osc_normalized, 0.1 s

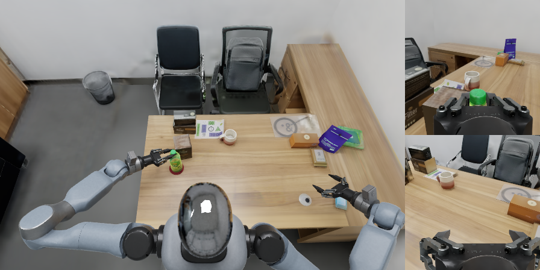R 295 -565 231, 70 41 -59, 50 -87 -1, 103. L 453 152 206, 47 -84 -29, -87 -49 2, 29. Camera -99 11 1280, 52 -1 -85, 0 -100 1

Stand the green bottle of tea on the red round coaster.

[0.000, 0.000, 0.000, 0.000, 0.000, 0.000, -1.00, -0.002, 0.002, -0.009, 0.000, 0.000, 0.000, 0.66]
